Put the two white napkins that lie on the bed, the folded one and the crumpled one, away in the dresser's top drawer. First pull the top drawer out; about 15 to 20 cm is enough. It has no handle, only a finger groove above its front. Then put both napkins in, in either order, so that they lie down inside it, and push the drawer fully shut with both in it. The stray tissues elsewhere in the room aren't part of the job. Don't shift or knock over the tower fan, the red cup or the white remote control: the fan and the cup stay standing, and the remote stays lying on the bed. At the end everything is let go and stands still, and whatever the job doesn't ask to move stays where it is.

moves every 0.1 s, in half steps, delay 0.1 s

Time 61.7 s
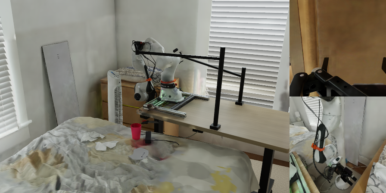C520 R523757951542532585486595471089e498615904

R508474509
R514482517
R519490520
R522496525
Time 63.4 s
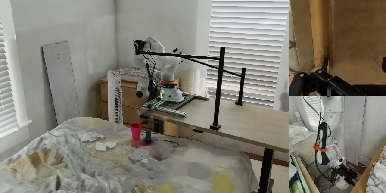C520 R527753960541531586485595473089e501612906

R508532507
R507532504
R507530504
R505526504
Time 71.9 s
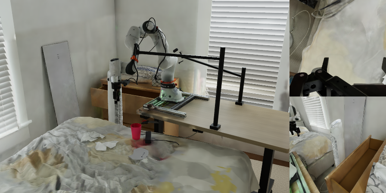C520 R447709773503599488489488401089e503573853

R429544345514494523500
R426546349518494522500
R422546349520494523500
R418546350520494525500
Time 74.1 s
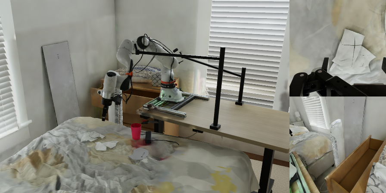C520 R427720725481598500500500400089e489598816

R504500501
hold
hold
hold
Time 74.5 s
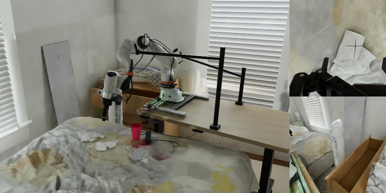C520 R427720725481598501500501400089e489598816

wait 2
R493530494
R486560490
R485566487
R480584475
R472596469
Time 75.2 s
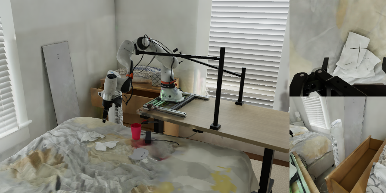C520 R427725727481598503499503400089e489600814

R470586466
R467594463
R465598462
R467586465
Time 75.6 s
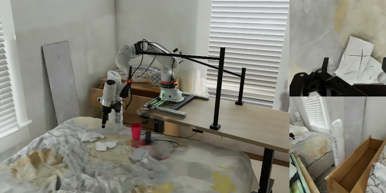C520 R425735726481598503499503400089e486608811

R468584467496498501500
R469578470496496501500
R473568473496496501500
R474562476496496501500
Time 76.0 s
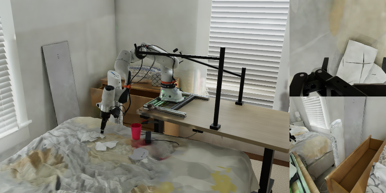C520 R423745724481598503498503400089e485616808

R477556479496494501500
R479552481496494501500
R480544484496494501500
R482540484496494501500
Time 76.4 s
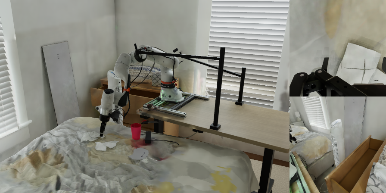C520 R422750723481598503498503400089e485621806

R482538484496494501500
R484540485496494501500
R483542487496494501500
R485540487496492501500
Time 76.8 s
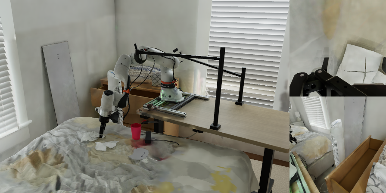C520 R421753723481598503497502400089e484624805

R487534488496492501500
R487528488496492501500
R489524488496494499500
R489522488498494499500
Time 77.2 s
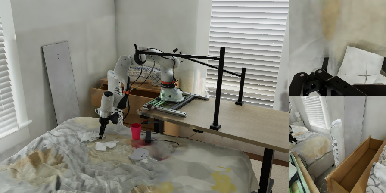C520 R420755723480598502498502400089e484626805

R491522489498494499500
R493522489
R496516493
R498512493
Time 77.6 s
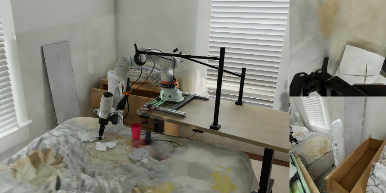C520 R419756722480598501500501400089e484628805

R501512496
R502512499
R504512499
R506512502
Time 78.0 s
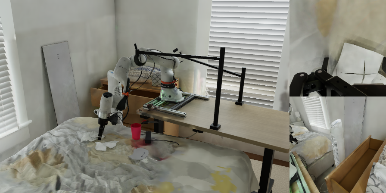C520 R418756721480598501501501400089e484628805

R506510502
R506510502
R506510502
R506510502
R506510502
R506500500
R508488500
R508486500499500498488
R510484501499500498488
R510484503499500498479
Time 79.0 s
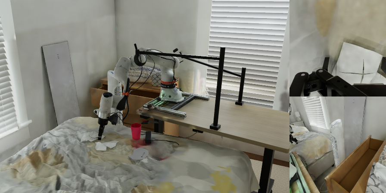C520 R418755720479598501501501400082e484628805

R512490510501502498488
R512488510501502498483
R516492509501502496493
R516486509501502496489
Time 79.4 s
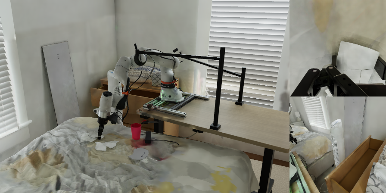C520 R417754720479598500501500400062e484628804

R518484510501500496495
R518478510501500496489
R519474512501502496493
R519472512501502496484
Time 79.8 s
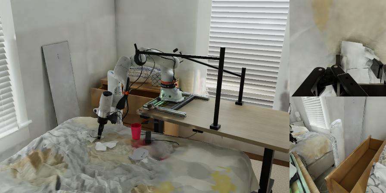C520 R417753720479598500501500400051e484627804

R519472514501502496489
R518474516501502496474
R520474516501502496475
R520476516502502494460
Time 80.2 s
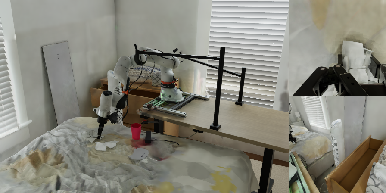C520 R417752719478598500501500400048e485627804

R520478516502502494460
R520478518502502494460
R520478518
R521482519
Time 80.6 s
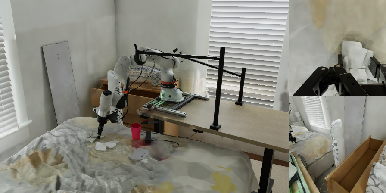C520 R417751719478598499501499400047e484626805

R522490517
R523500515504500495460
R520508510503500497460
R515512507502500499466
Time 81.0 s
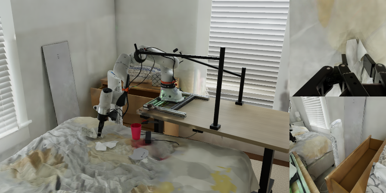C520 R418748721480598500501500400030e484622806

R506510502501500498475
R502510501500502500485
R498508499500502500489
R498508499500502500490
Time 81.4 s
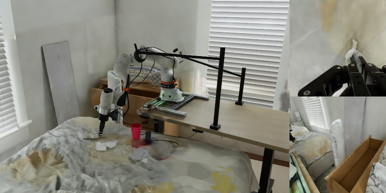C520 R420748721481598500501500400011e484622807

R498508499500502500490
R498508499
R496506499
R496506499
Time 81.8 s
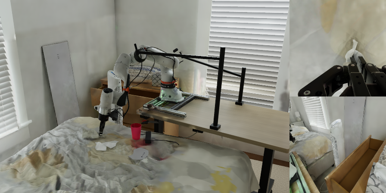C520 R420749721481598500501500400010e484622807

R496506499
R496506499
R497506497
R503478503
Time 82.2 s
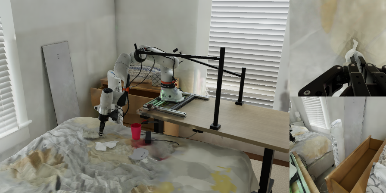C520 R420749721481598500500500400010e484621807

R510450509
R518408518
R527366527
R524374524
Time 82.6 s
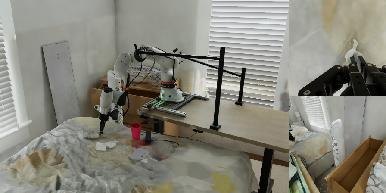C520 R421746722481598500500500400010e485619807

R522398523
R519434520
R518460516
R514472510
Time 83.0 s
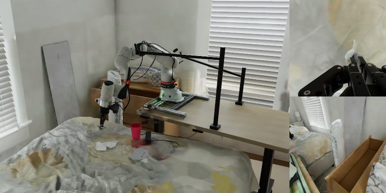C520 R422735724481598501499501400010e486610810

R509472505
R504470501
R502474501
R502484501
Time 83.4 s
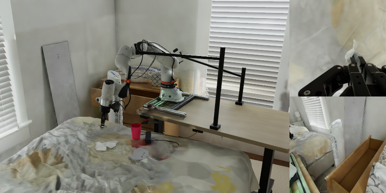C520 R423733725481598501500501400010e486607811

R500494500
hold
R499506496
R497506495
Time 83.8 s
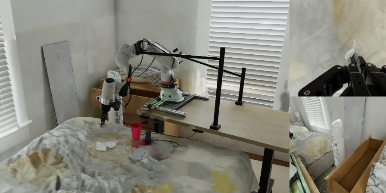C520 R424731725481598501500501400010e487605812

R497506495
R497504495
R497504495
R497504495
R497504495
R497504495
R495504494
R495504494
R495504496
R495502496
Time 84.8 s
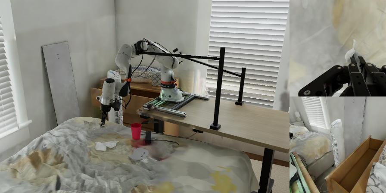C520 R424732725481598500500500400010e487605812

R495500496
R496500499
hold
hold
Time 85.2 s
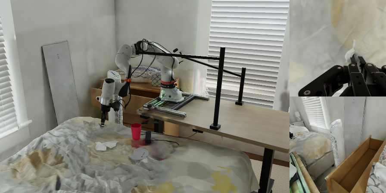C520 R423732725481598500500500400010e487605812

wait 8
R523464534500498500491
R546428570501496498491
R571406611497490495491
R589392648497486491491
R604400677496480486491
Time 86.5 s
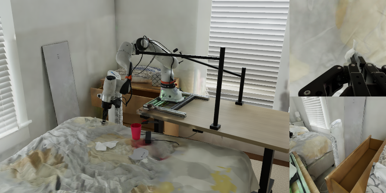C520 R427726729482598498502498400010e488598817

R614416693497476482491
R621430697495474482491
R623438695495474482491
R622440691495472482491
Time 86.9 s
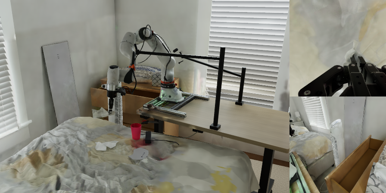C520 R438714752491599491512492401010e496581836

R619442690497472482491
R609446679498474487491
R585462642500480492491
R573472626504482495491
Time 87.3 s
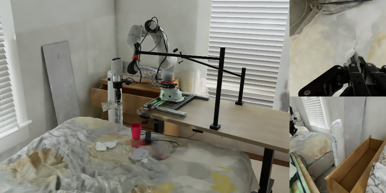C520 R452705774504599484523483404010e509568852

R565484605505484497491
R563486602504484495491
R560490606506486493491
R572484630503482489491
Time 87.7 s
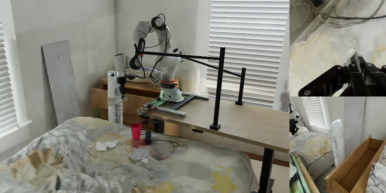C520 R460700786507598481530480407010e523562858

R583476648501478484491
R594466662495474482491e604532683
R598452661487472480491e625554711
R601440651479472479491
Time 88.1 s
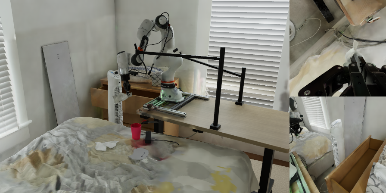C520 R470699809517598488537483409010e535562871

R599436642477474480491
R599440638478476483491
R593450643483480487491
R587458647489482488491
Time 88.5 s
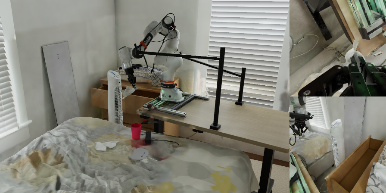C520 R483691833530594484544471415010e554570894

R579470653497488491491
R571478659500494492491
R561490665506500493491e609538497
R551496672512506493491e588526487
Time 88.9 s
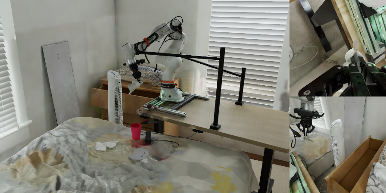C520 R493687857536592483546466418010e574578900

R537508676516514494491
R528516678520520497491
R518528677525528499491
R512536675529532500491
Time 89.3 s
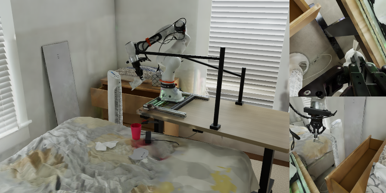C520 R497688882535593487538473411010e585581898

R503544666531536501491
R493548655535540502491
R488550645539544501491
R484552637541544502491
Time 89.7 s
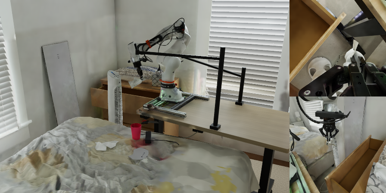C520 R497694906529595492521485403010e585580897

R479552634541544502491
R477550633541544502491
R477548633541544502491
R476546635541544502491
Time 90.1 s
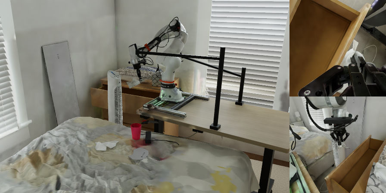C520 R494702924524597501499501400010e578578898

R476552637541544502491
R473558638541544504491
R467574630538540505491e410530550
R461590622534536504491e412552563
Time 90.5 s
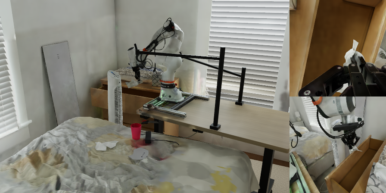C520 R490712943524596513477519405010e567580904

R458608600526528504491
R451622581520522504491
R451636560511514503491
R451644546508508502491
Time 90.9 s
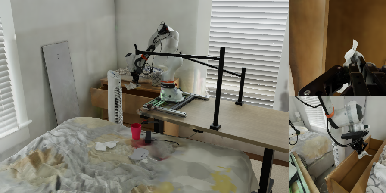C520 R485726957525594523465531412010e556588913

R453648540504506501491e431618563
R453646538e428618552
R466638531504504501491
R478630525506502502491
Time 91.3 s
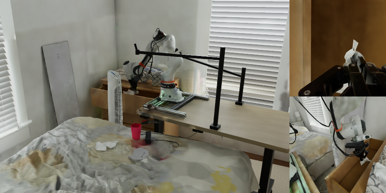C520 R480747961526594524463532413010e547604922

R503616511
R520606502
R533594495
R538586492
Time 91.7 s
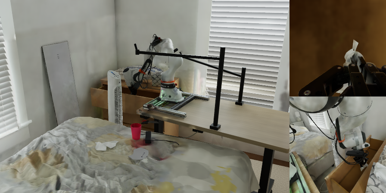C520 R481764962527593525463533413010e542617926

R538582491
R537582488e488542505
R523558492e485528502
R509532498
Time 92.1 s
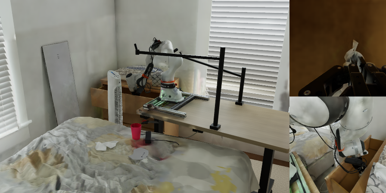C520 R488777959527593524463533413010e543624928

R497510503503500503540
R493500504503500503540
R495500503503500503540
R497500503504502501540
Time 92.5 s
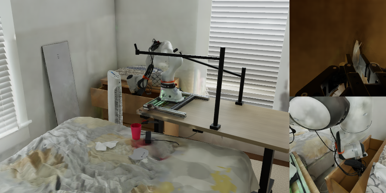C520 R489780959526593524463533413025e542626928

R499500504504500501533
R499498504502500501523
R499496502502500501514
R501496502502500501505
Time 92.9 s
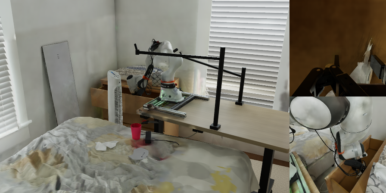C520 R488780959525593525462534414060e541626928

R502496501
R502496501
R502496499
R502496499
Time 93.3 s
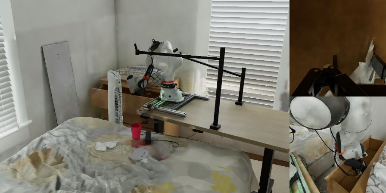C520 R488780960525593526462534414062e541626928

R502496499
R502496499
R502496499
R501496498
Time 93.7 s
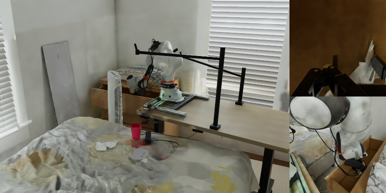C520 R488780960525593526462534414062e541626928

R501496496
R501498496
hold
hold
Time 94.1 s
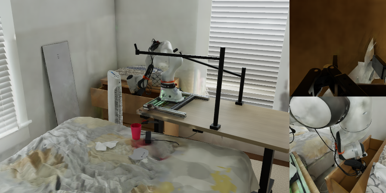C520 R488780960525593526462534414062e541625928

hold
hold
hold
hold
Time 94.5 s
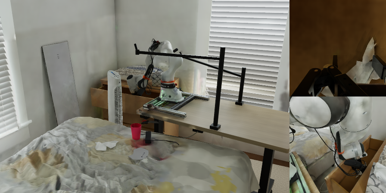C520 R488780960525593526462534414062e541625928

hold
hold
hold
R500456500
R499412498
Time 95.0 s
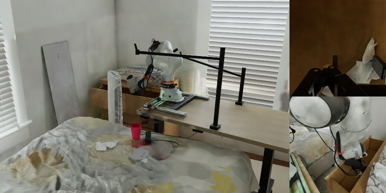C520 R488779960525593526462534414062e541624927

R498372493
R501346490
R508334486
R516332482495500494500e525354443
